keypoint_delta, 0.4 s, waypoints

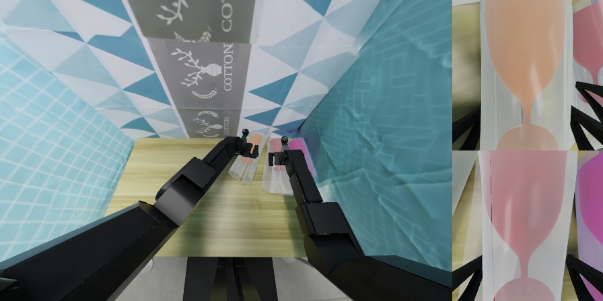R 293 619 297, 12 93 35, 99 -11 -4, 99. L 126 617 335, 56 82 11, 78 -48 -39, 99. Base. Camera 667, 0 87 50, 100 0 0

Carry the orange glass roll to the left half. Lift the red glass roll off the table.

R497504500512499498486503500 L500505499491508503508496494 B500500500
